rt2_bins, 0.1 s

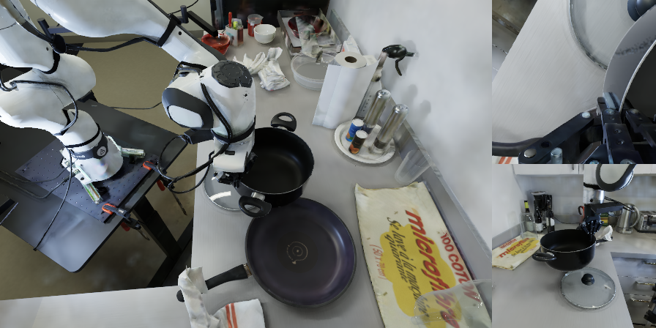R 536 55 183, -1 -1 -100, 43 90 -1, 5. Camera 733 -277 778, -27 54 -80, 90 44 -1

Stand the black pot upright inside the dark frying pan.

0 135 120 128 128 128 125 255
